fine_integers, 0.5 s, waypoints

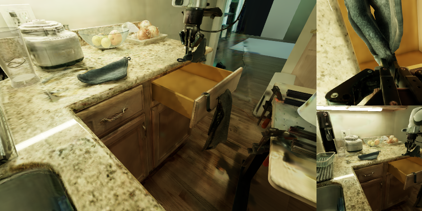R 532 31 60, 0 10 -99, -90 43 4, 10. Camera 276 675 261, 44 -68 -59, -84 -54 0
53213,3061,6006,-16442,26102,1308,976

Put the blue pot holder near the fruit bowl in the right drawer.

48569,3197,7426,-20967,22276,1059,17
